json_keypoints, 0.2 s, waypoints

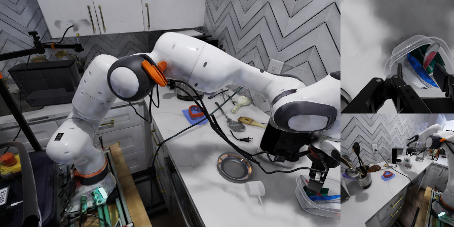R 599 -494 100, 14 -13 -98, 94 34 9, 49. Camera 81 -556 572, 38 73 -57, 88 -47 -2
{"arm": {"points": [582.1, -478.0, 218.1, 567.0, -505.8, 97.3, 631.7, -482.5, 103.6]}}

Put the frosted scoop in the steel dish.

{"arm": {"points": [556.6, -456.2, 217.2, 529.6, -464.8, 95.6, 598.3, -465.6, 99.9]}}
